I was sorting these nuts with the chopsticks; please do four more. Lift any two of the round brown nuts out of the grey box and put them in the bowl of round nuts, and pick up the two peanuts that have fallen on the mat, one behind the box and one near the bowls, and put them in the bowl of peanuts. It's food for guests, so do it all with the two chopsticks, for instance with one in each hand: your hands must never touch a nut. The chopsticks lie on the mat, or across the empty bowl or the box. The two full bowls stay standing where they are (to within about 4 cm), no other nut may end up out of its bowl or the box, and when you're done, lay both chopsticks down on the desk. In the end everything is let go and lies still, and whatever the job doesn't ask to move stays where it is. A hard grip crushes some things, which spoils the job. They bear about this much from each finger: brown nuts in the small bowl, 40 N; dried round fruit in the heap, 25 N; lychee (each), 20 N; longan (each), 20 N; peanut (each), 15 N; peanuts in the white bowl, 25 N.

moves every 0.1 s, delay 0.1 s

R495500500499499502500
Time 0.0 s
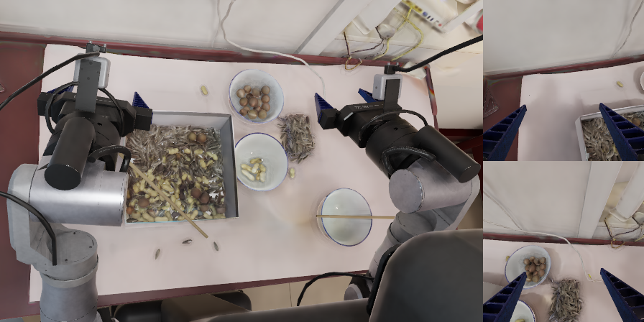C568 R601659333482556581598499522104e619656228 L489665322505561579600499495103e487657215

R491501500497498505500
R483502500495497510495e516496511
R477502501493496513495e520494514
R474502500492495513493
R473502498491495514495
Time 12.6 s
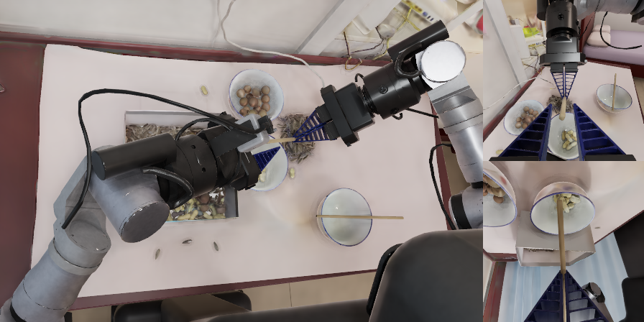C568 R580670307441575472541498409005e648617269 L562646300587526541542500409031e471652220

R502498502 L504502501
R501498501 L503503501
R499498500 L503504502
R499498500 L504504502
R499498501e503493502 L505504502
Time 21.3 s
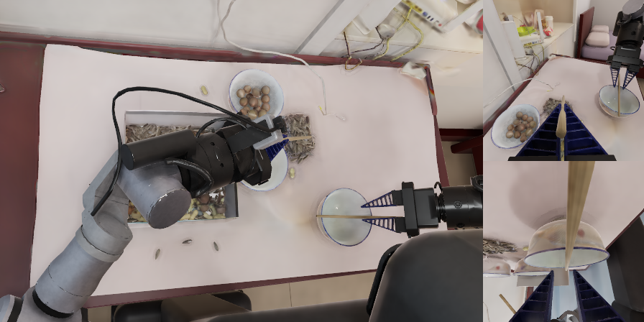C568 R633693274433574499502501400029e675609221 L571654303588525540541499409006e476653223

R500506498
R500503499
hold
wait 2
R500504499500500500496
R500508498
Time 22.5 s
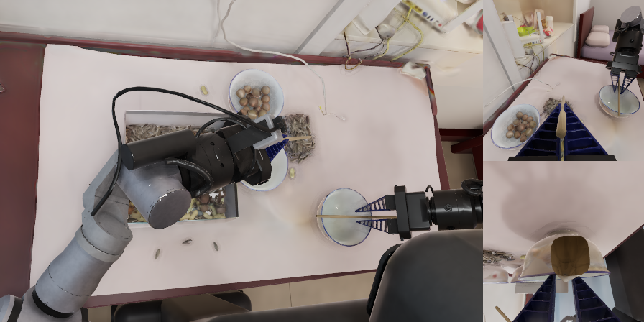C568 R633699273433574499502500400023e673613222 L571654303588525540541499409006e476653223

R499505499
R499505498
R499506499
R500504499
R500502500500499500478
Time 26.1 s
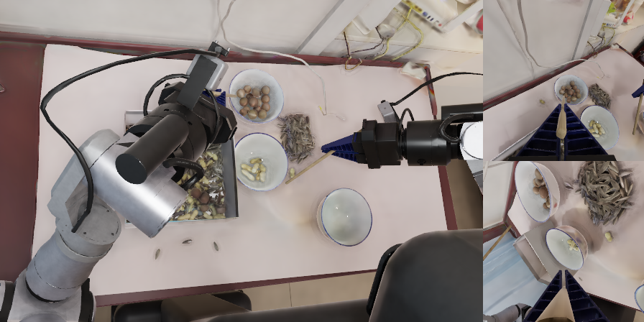C568 R599676308431571516562569462007e668619239 L537646320550550571586482452006e476652231

R478490520515488499494 L497504508496492501494
R478490520514488498494 L498505508495492501494
R479491520514489498494 L499505508495492501494e501494516
R479491520515489498494 L498505508496492501494e498493516
R478491520515489498494 L497506508496492502494
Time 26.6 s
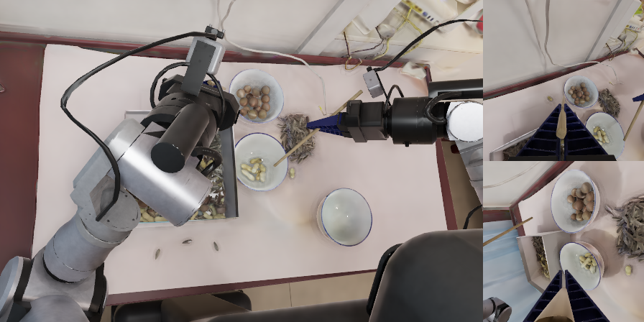C568 R589671318430568520569572497007e662622248 L535648325537556574593480468006e479650238

R478490520515489498494 L498507508495492502494
R479491520514489498494 L499506508495492501494e501492517
R479491520514489498494 L498505508495492501494e497490518
R478492520515489497494 L496506508496492502494
R478492520515490497494 L497506508496492502494
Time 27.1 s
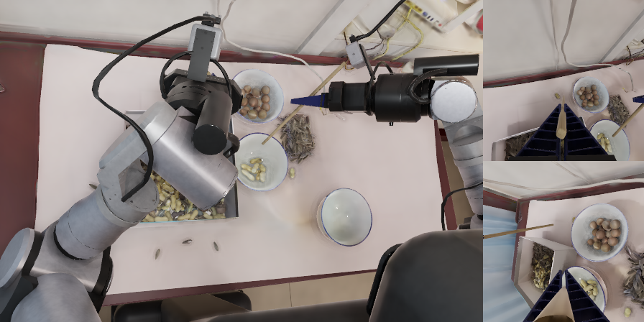C568 R578667329428565523569565531007e655623257 L533651329524563574597480485006e481647246

R478492519514489498494 L498506508495492502494e503490517
R478493518514489498494 L498505509495492501494e500487519
R479494518515490497494 L497506508496492502494
R478494517515490497494 L497506508495492502494
R478494516514489497494e481503513 L498505507495493501494e503488516
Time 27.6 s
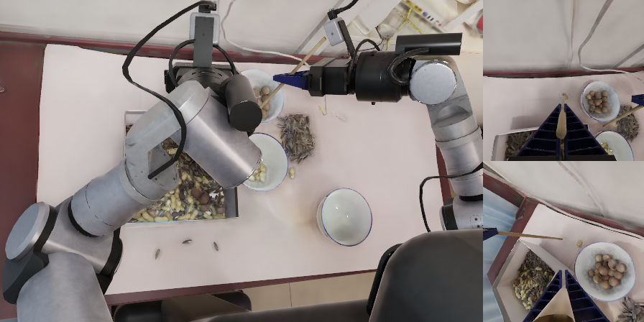C568 R567663339427562527563548561007e647624265 L531654334511569571598482502006e484642254

R479495516515489497494e480503512 L497504507496493501494e498486515
R480495516515490497494 L497504505498495502494
R480497514514490497494 L499503503499497501494
R480499512514490497494 L500502500
R481502511515490497494 Le491491506
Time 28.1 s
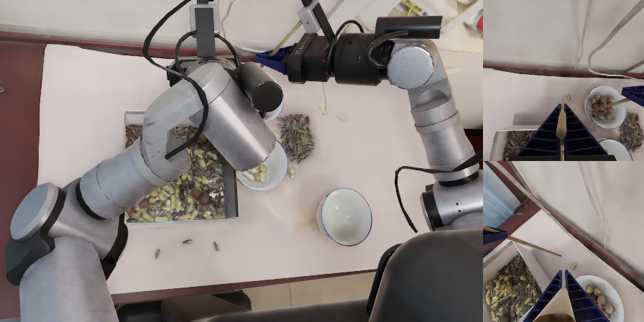C568 R556661347425559529551524583007e639625271 L530655337503573569598484512006e485638259

R484506507515490497494 Le488490506
R486510504514490497494
R489520499512491497494 L502506500
R492528495510492497494 L501510500
R497521495505496498494 L502508499e492495502
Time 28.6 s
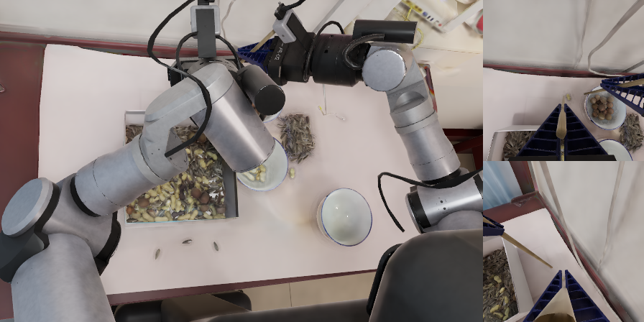C568 R548667349423556530534498594007e633627272 L530657337503573569598484512006e483637259

R498516498501499500494 L503511500e491495502
R496516499501499500494 L502514501
R496518497 L502516499
R497515498501499500494 L502513500
R498512498 L502511500
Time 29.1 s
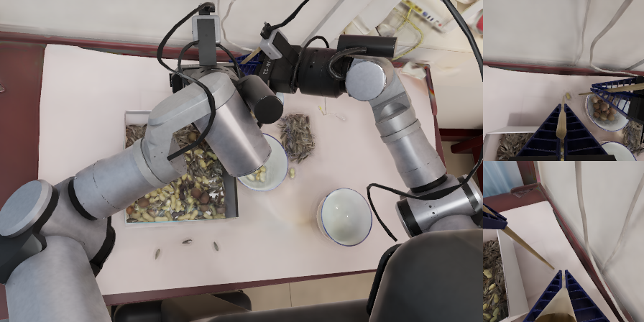C568 R547676348422556529531494595007e631631270 L532662337503573569598484512006e481637258

R499508498 L501508499
R499506499 L501507499e493495503
R498507500 L501507500e492494503
R498507499 L499507500
R498506499 L500507499
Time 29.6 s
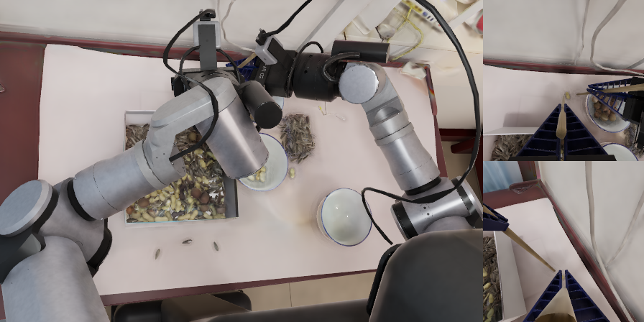C568 R546680348422556529531493595007e630632269 L533666337503573569598484512006e481637258

R498506499 L500507499
R498505499 L500507499
R499503499 L500504499
L499503499
L499502500
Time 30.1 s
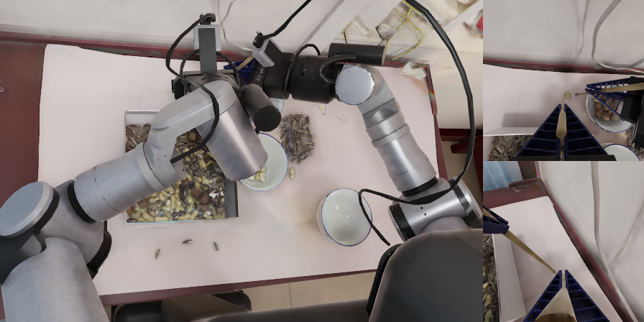C568 R546682348422556529531494595007e629633269 L533668337503573569598484512006e480638258

hold
hold
hold
hold
hold
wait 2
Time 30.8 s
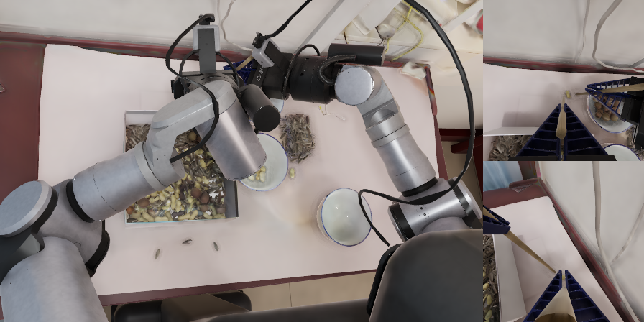C568 R545682348422555529531494595007e629633269 L533668337503573568598484512006e480637258

R500502500 L500502500500500500505
R499504500 L500504501
R499507501 L499508502501500500507
R499510501 L498512502
R499509501 L499512501
R498508501 L500510502501499501500
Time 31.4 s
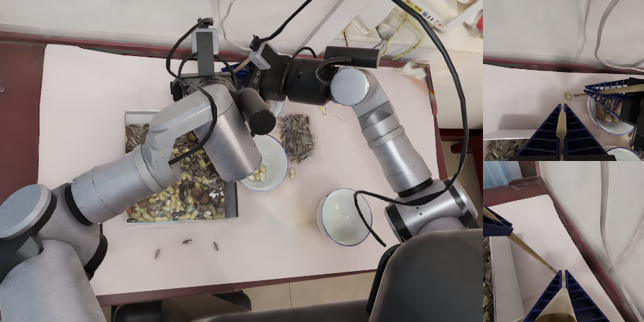C568 R545685348422555529531494595007e627634269 L533671338504572569598484512006e480638257

R496504501 L503506502
R495501500 L505504500
R495500501 L505501501
R496500500 L506499501
R497499500 L506499501
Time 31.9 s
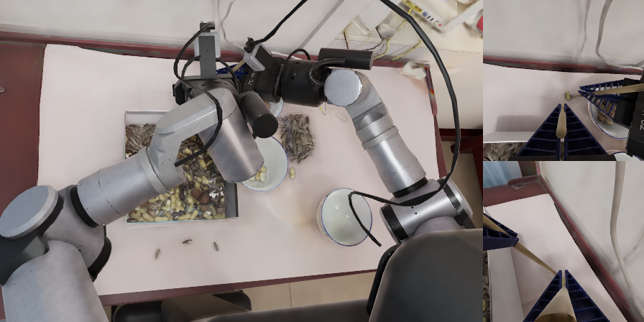C568 R543687348422555529531494595007e626634269 L535674339503572570598484513006e481639256

R497498500 L506499501
R498498500e504496503 L505499501
R498498500e504495503 L504498501
R499496501 L503496500
R499493500 L502494500
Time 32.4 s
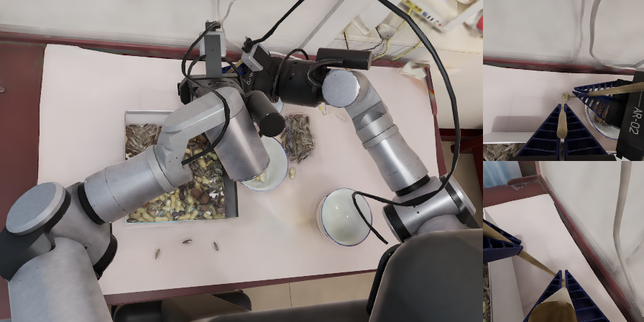C568 R542687348422556529531494595007e627633270 L536673339502572570598485513006e483639258

R500486501 L503487500
R500481500 L503481500
R499482501 L503481500
R499485501 L502485500
R500492500 L502491500e497494505
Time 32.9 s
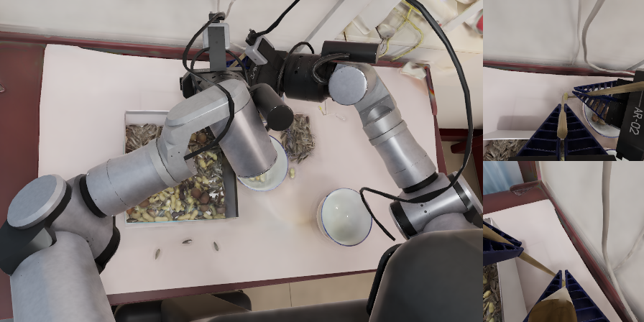C568 R542680348422555529531494595007e629631271 L536667339502572570598485513006e483637260

R500496501 L502496500e497496503
L502499500
L502499500
L502499500
L502499500
L502499500
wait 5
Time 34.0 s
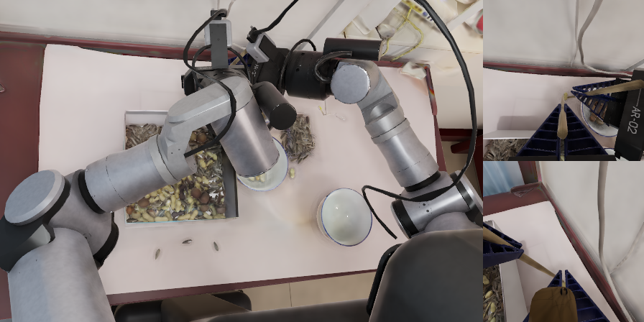C568 R542678348422555529531494595007e630630271 L537665339502572570598484513006e483635261

R501492498 L501492499500501500500
R501485497501499500494 L501484497500503500500
R502472491 L501472493500505499500
R504463486501499498494 L501464490500507498500
R508464478502498497494 L504464485500511498500
R510469471502497496494 L506469480500514498500e479484504
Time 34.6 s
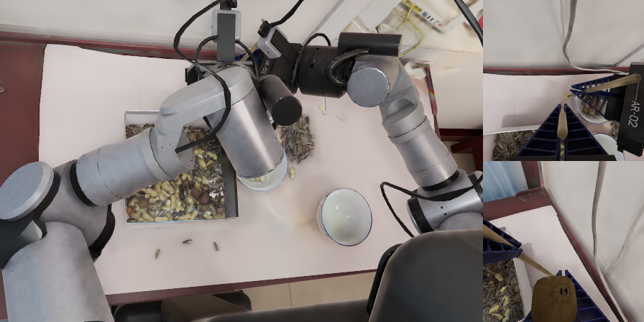C568 R544666344423557529531493595007e636627270 L539653335511572568598483502007e480632263

R512480468501497496494 L508479478500515498500e476485501
R512486468501496496494 L508485479500514498500
R509493474500497497494 L506491483499511498500
R511498475499498497494e513502488 L507497484499511498500
R515503470499498497494 L511502481499513498500e482494494
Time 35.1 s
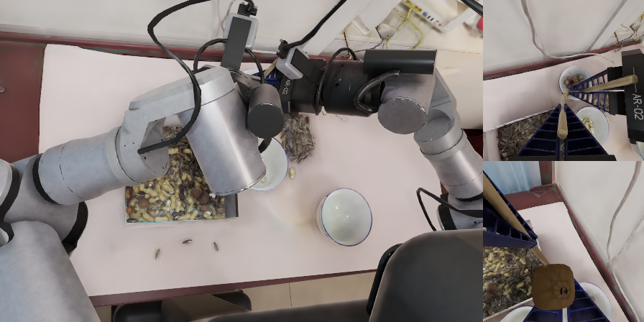C568 R550658329426562526526490596007e647623266 L544645324531572562595479477006e472627263

R512503477499498498494 L509503485499510498500e483491496
R513507477499498497494 L509506485499510499500
R516509472498498497494 L513510481499513499500
R514510475498498497494 L511511483499511499500
R513513477499498498494 L510514485499509499500
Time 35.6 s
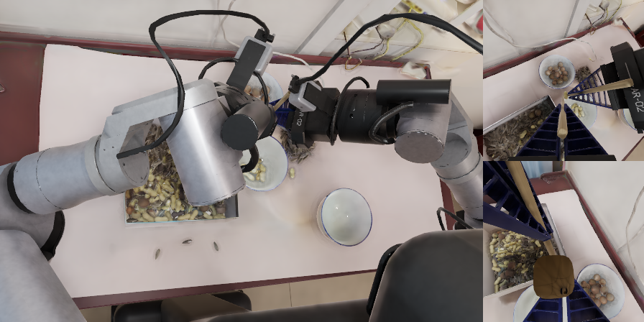C568 R558661316429566522522491597007e655623259 L551647315546572552587476456006e466627260

R515517475499498498494 L512519482498509499500
R510513482 L507515487498506500500
R508517488 L505518490
R509525488 L507526489499501500500
R509528486 L507529487
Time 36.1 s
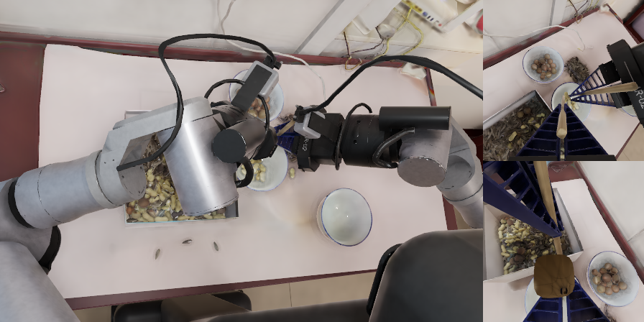C568 R563669307430568520520491598007e660623251 L556656308553571546581474447006e465631256

R507523489 L504525490
R505514492 L501516495
R504508495e500505493 L498509498
R504503497e500503495 L495504502
R504500497 L493504503
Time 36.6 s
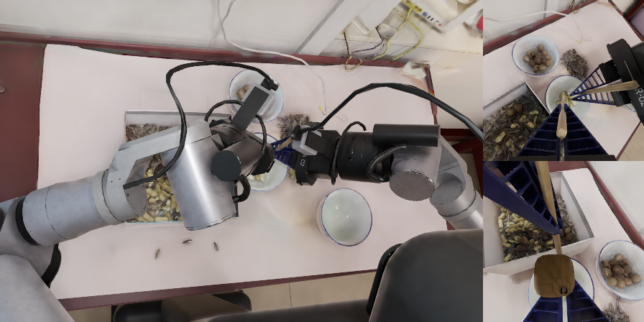C568 R566677303430568520520491598007e662626244 L558663305554571545580473446006e466635252

R504494497 L493497504
R503488497 L494490504
R502477498 L495478504
R500469498 L496470502
R499473500 L497473503
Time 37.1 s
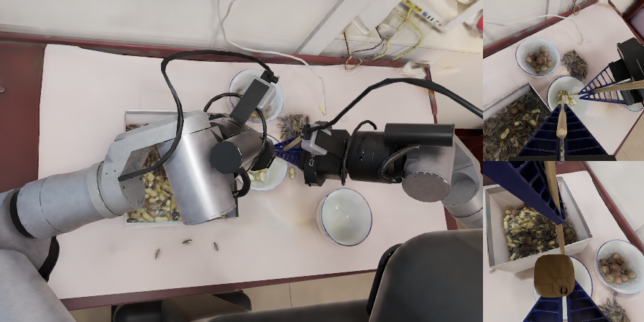C568 R568670302430568520520492598007e664623244 L557658305553572544580473447006e465633254

R500481500 L497481503e505495508
R500491499 L497491502e504500503
R500497500 L499497501
L498501501
L498501501
